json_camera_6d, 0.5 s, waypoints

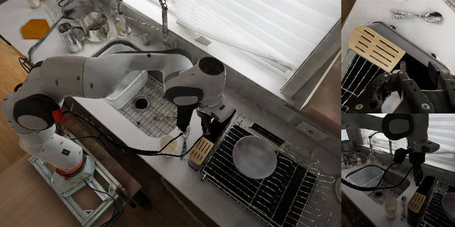R 136 52 866, 8 53 84, 5 -85 53, 37. Camera 1042, 0 -45 -89
{"arm": {"position": [0.136, 0.052, 0.866], "rotation": [-0.996, 0.003, 0.094, 0.048, -0.848, 0.528], "gripper": 0.037}}

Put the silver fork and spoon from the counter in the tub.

{"arm": {"position": [0.095, 0.038, 0.899], "rotation": [-0.746, -0.521, 0.415, 0.658, -0.669, 0.345], "gripper": 0.042}}
